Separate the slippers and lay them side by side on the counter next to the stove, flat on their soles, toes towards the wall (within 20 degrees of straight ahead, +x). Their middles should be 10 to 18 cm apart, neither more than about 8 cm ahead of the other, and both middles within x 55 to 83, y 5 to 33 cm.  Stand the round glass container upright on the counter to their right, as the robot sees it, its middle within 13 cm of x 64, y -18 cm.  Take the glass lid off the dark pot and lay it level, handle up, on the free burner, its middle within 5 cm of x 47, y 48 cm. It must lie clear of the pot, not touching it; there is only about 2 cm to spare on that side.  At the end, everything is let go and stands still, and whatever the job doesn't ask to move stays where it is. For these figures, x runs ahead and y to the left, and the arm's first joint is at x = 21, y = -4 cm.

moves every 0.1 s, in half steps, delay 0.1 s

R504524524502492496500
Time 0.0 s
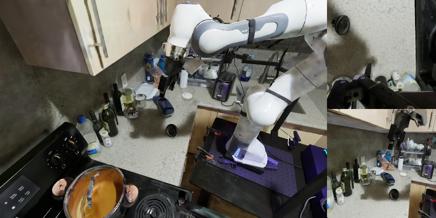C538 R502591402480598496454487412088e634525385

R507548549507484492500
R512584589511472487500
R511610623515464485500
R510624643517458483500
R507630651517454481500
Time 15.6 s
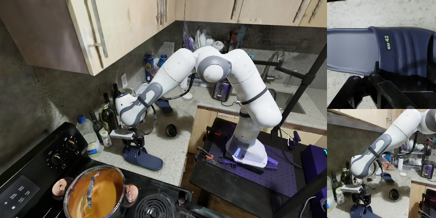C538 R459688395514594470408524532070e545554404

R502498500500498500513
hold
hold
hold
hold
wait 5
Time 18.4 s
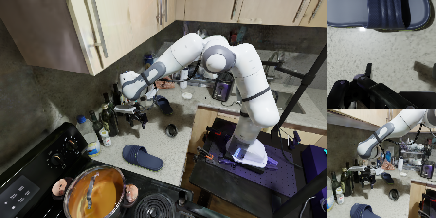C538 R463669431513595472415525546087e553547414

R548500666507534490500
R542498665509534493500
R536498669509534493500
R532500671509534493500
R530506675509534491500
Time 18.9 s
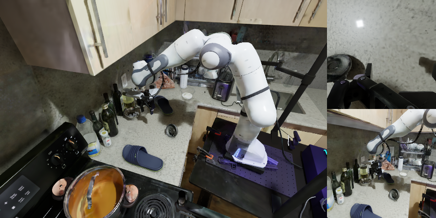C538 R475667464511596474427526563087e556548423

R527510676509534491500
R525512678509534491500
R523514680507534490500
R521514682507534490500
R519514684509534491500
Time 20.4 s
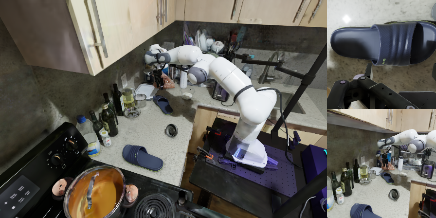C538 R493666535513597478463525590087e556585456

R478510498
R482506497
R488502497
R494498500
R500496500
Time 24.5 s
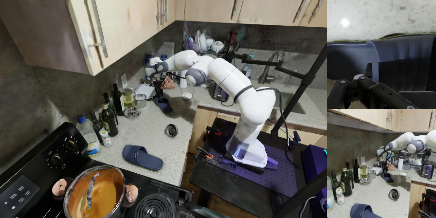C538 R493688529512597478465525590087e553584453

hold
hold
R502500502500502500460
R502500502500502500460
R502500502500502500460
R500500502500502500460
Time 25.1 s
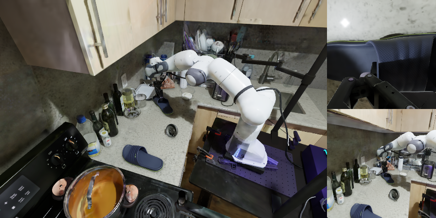C538 R493687529511597478465525590065e553584453

R500500502500502500460
R500500500500502500460
R500500500500502500460
R500500500500502500460
hold
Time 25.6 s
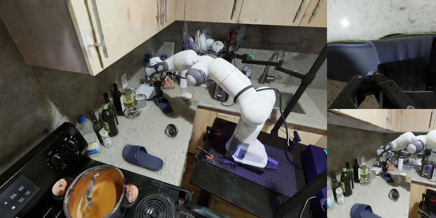C538 R493687529511597478465525591058e553584453

hold
hold
hold
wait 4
R501484488
R504466476
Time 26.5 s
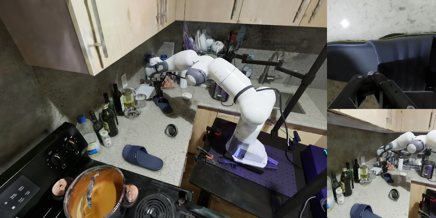C538 R493687529511597478466525591058e554582452

R503438454
R505414434
R505412432
R511420437
R517448459
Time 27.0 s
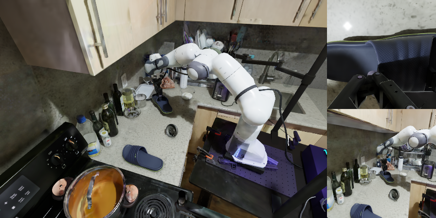C538 R491676521509597477466525591058e554572448

R520474479
R519492493504498496490
R516500503504496494490
R510500505504496494490
R506496506504496496490
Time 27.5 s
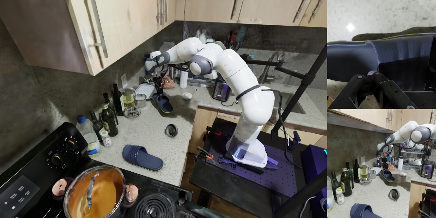C538 R493673517509597476467526591058e555565444

R506494506504496496490
R506494506504496496490
R504496504
hold
hold
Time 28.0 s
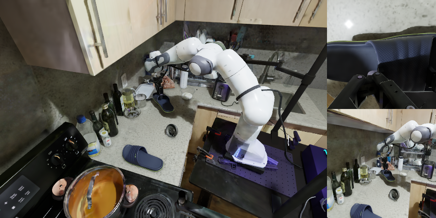C538 R494672518511597478466524591058e555564443

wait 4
R492486469500494500490
R486472441500490500490
R474452390500482502490
R467436351500476502490
R464432325500472502490
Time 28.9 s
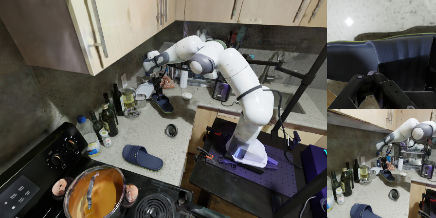C538 R490668508513597479460524588058e555558437

R467436311500472502490
R472448309502468502490
R473460312502462502490
R473474314502460502490
R471484315502460504490
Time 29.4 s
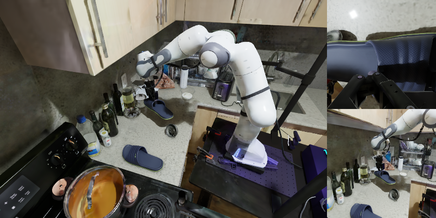C538 R482659476517597483442524578058e558545422

R471492319502462504490
R471498323502462502490
R472518330502466502490
R470540335504472502490
R476578356504482502490
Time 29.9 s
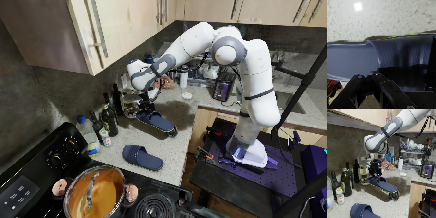C538 R475660437520597489422523558058e560539410

R483608372502490502490
R486616411
R486614445502500500490
R484594475
R482576493
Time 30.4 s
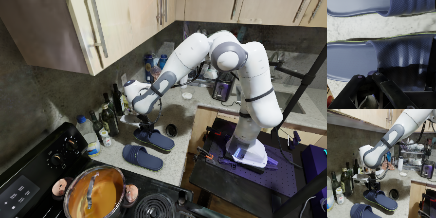C538 R475677419520598492418522552058e557542404

R482556499
R480542501
R480528499498506502490
R478518498498506502490
R478510496496506502490
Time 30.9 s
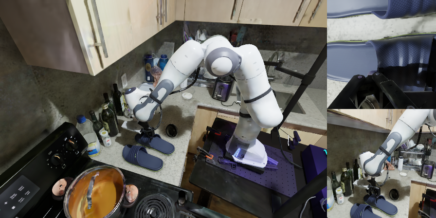C538 R475685418521598493418521552058e552546404

R478508496496506502490
R478508496496506502490
R478508496496506502490
R480508497496506502490
R484508497
R490506499
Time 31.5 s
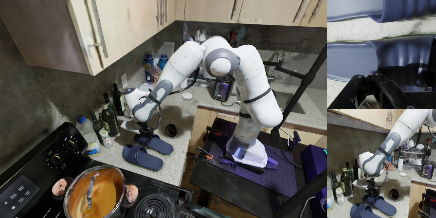C538 R473686418520598492418521554058e551547404

R496504502
hold
hold
hold
R500498498500498500530
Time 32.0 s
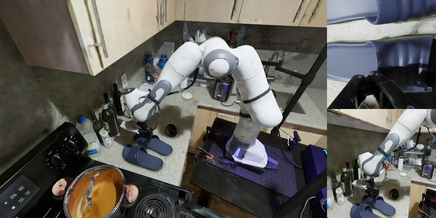C538 R473687418519598491419521554058e551548405

R500498498500498500530
R500500498500498498530
R504500498500498498522
R508502501500500498513
R508500501
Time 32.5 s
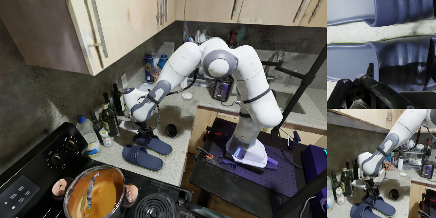C538 R472687418519598491419521554087e551548405

R508498501
R508498501
R506498500
R504498500
R504498502
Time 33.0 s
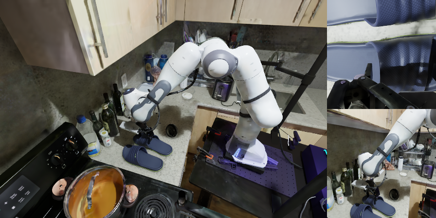C538 R472687418520598490419522554087e550548405

R504498502
R504498502
R504498502
R504498502
R504498500
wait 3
R500496500
R500496500
hold
hold
R496474502
R490450503
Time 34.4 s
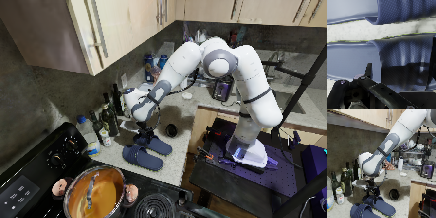C538 R473686418520598490419522554087e552546405

R487412515
R484384525
R507392569502488500460
R532414607502476500460
R562452641502468500460
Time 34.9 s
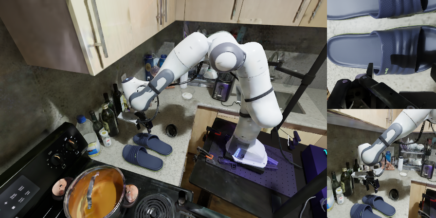C538 R472669425519598491417521552074e558541406

R581482658500464498465
R593498663500464498475
R591504659500462500485
R587502657500462500494
R581500654500460502500
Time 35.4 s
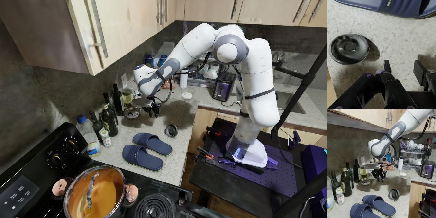C538 R488666455522597493409523535040e564537413

R579498656500460504500
R579500658502460504500
R579500660502460504500
R579500660502460504500
R577500660502460504500
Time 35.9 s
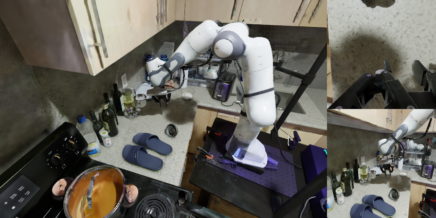C538 R503665481522598496404522518040e569536421

R574502664502460504500
R572502666504460502500
R570504671504460502500
R568508675504460500500
R567512679504460498500
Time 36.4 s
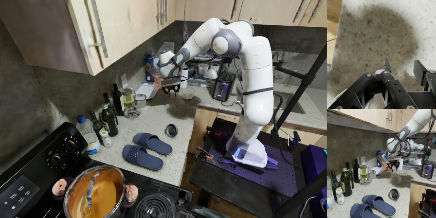C538 R521663508519598499402519497040e573537429

R567516683504460498500
R567518685504460498500
R553520662504464498500
R540520639502470498500
R515520593502478498500
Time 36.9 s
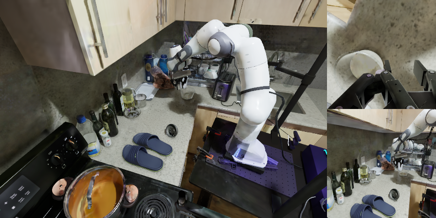C538 R538662538518598504404519477040e575542440

R496520558502484498500
R484518533500488498500
R480516523500492500500
R484516521500492500500
R489514519500494500500
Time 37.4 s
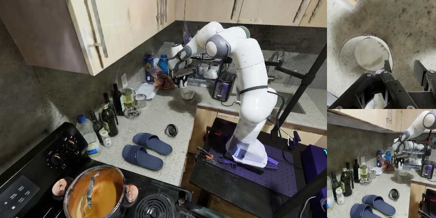C538 R538663543518598505406519473040e574545444

R491514517
R495512514
R499506510
R502502504
R502498500
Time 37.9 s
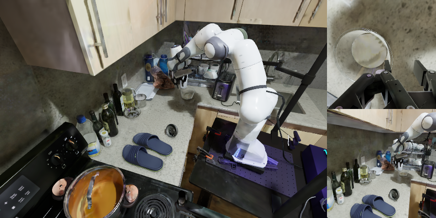C538 R537665545518598505406519471040e573547446

R500496498
R500496496
R502496496
R502496496
R502496496
R502496496
R502496496
R502496496
R508510507
R511524519
R516556529
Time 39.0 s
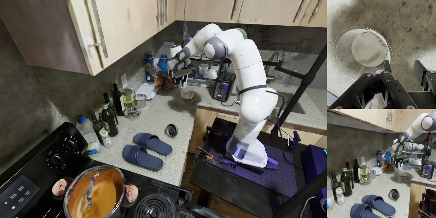C538 R537665546518598505406519471040e573549447

R519588537
R517610537
R512618535
R502596528
R494570524
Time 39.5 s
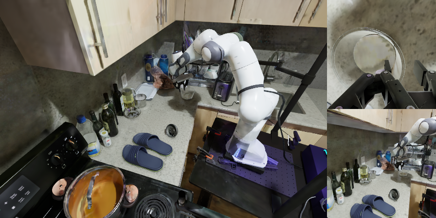C538 R543680549520598504407521471040e572554451

R489540519
R487520517
R487512515504500504500
R489510515
R489512513
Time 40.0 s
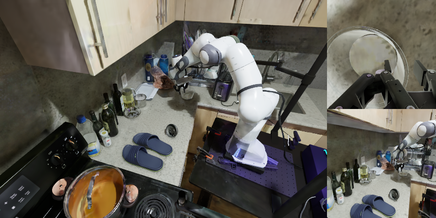C538 R543684550520598505407521470040e571558453

R491512511
R493512508
R496508506
R498504502
R500500502
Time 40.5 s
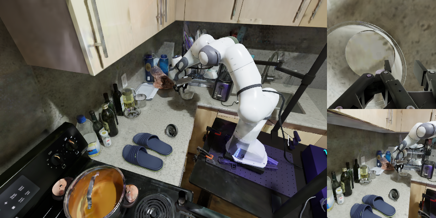C538 R541686551519598506406520471040e570559454

hold
R502496500
R504496498
R504498498
R502498498
R502498496
R500498496
R500498496
R500498496498500500460
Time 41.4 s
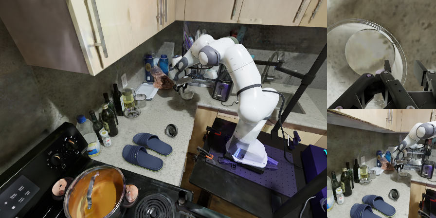C538 R541686552519598506406520471040e570559454

R500498496498500500460
R502498496500500500463
R502498496500500500473
R502498496500500500483
R500498496500500500493
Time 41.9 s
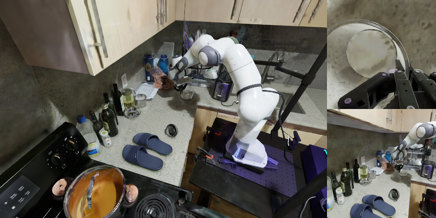C538 R541686552519598506406520471006e570559454

R500498496500500500494
R500498496500500500494
R500498496500500500494
R500498496
R500498496
R500498496
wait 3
